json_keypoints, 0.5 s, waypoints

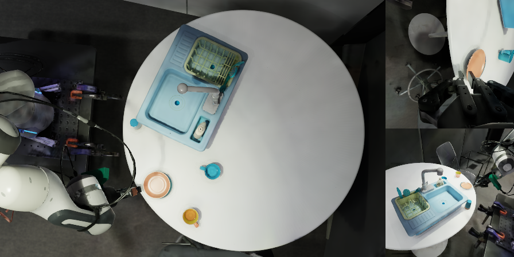R 395 -258 34, 62 18 -76, 73 20 65, 14. Camera 591 -130 1516, 0 7 -100, 100 7 0
{"arm": {"points": [319.9, -279.7, 124.9, 382.1, -261.4, 22.5, 407.1, -254.5, 44.6]}}

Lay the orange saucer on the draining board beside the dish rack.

{"arm": {"points": [334.8, -271.6, 110.7, 399.7, -253.1, 10.0, 424.0, -246.2, 32.7]}}
